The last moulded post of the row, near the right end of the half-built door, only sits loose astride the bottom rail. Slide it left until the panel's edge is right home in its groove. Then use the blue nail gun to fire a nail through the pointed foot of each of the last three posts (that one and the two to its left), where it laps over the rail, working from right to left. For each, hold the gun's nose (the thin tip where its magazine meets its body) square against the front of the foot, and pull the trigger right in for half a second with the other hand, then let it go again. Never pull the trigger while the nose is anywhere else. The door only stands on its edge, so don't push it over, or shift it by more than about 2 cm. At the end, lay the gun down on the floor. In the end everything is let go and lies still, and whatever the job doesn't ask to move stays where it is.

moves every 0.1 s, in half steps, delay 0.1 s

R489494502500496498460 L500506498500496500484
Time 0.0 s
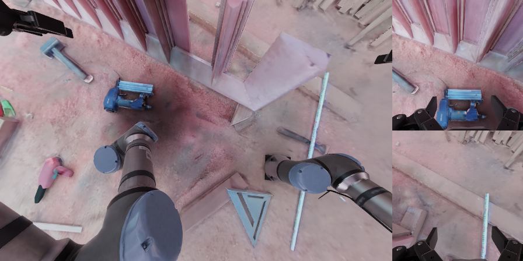C583 R638586307507589544599498488087 L404581333505588548599501488087

R479488504502490498460 L500512498500494500484
R470482506503486497460 L499518496500490500484
R464478507503484495490 L499522496498488500490
R459476508503482495460 L499524494498488500491
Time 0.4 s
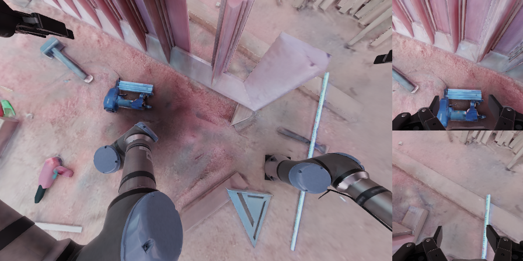C583 R636585308506589545600497491066 L404582332504588548600501491076

R458474507503482495460 L499526494498488500500
R459474508503482495460 L499526494498488500500
R458474505503482495460 L499526494500488500500
R458474505503482495464 L501526494500488500500
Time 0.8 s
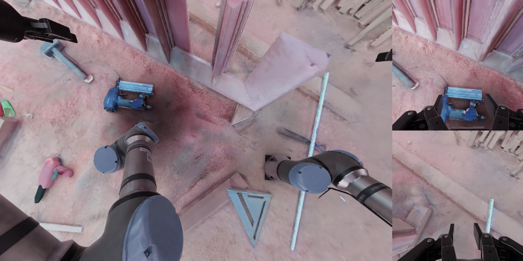C583 R631583309505589546600495499029 L404585332501588547600501496071

R458474503505482495478 L501526494500486500500
R456474503505482495491 L501526494500486500500
R456474503505482495493 L499526494498486500500
R456474503505482495500 L499524494498486500500
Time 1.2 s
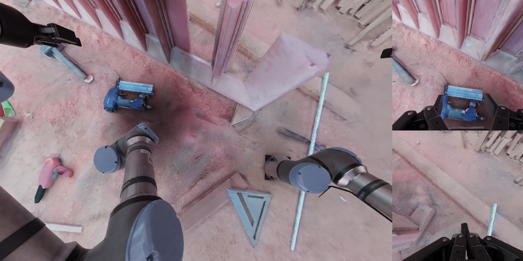C583 R626580309503588548600493506000 L404588331499588547600501501071

R456474503505480495500 L499524494498488502500
R467480501503484497500 L499520496500490502500
R467480501503486497500 L501520496500490502500
R465478499503486497500 L501520496500490500500
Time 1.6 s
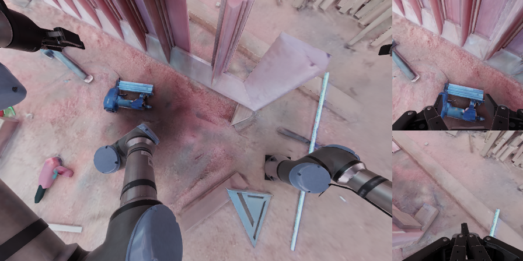C583 R621577310501587550599491513000 L404591330496589546600501506071

R462478498505486497500 L501520496500490500500
R460476497505484497500 L499522496498490500500
R457474499505484497500 L499522496498488500500
R457474499505484497500 L499522494498488500500
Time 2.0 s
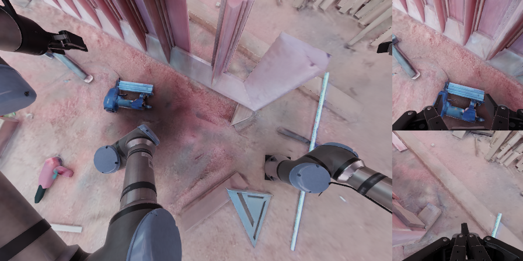C583 R616575309500586551598489519000 L404593330494589546599501511071

R455474499505484497500 L499522494500488500500
R460476497505484497500 L499522494500490500500
R460476497505484497500 L499522494500490500500
R458476495504486499500 L501522496500490500500
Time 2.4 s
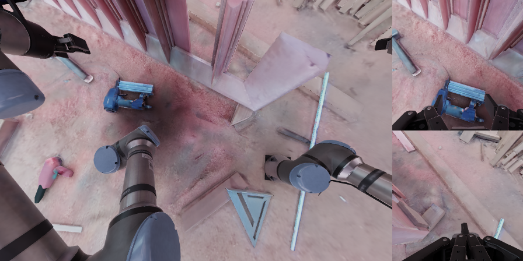C583 R611572309497585552596488525000 L404596329492589545599501515071

R458476495504486499500 L501522496498488500500
R456476495504486499500 L501522496498488500500
R457476493504486501500 L499522496498488500500
R457476493504486501500 L499522496498488500500
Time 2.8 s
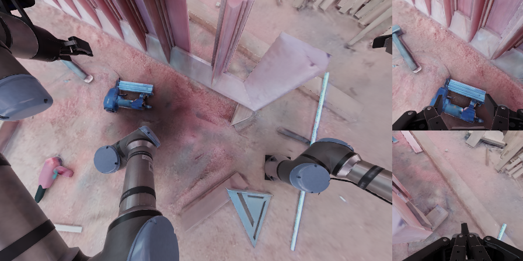C583 R606569309495584553594487531000 L404598329490589544598501520071

R457476493504486501500 L499524496500488500500
R457476493506486501500 L499524494500488500500
R466480495504490499500 L499518496500492500500
R464482494504492501500 L501518496500492500500
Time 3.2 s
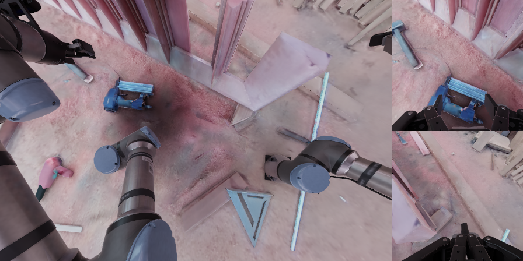C583 R601567308491583554592486536000 L404601328488589543597501525071

R464482494503492503500 L501518496500492500500
R461482492503492503500 L501520496498490500500
R459480491503492505500 L499520494498490500500
R457480491503492505500 L499522494498488502500
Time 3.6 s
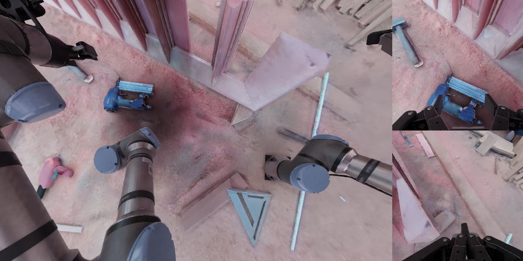C583 R597565307489583555591486539000 L404603328487589543596501528071

R455480490503494505500 L499522496498488502500
R455480490503494505500 L499524496500488500500
R455480490503494505500 L499524496500488500500
R465484492503494505500 L501518496500492500500
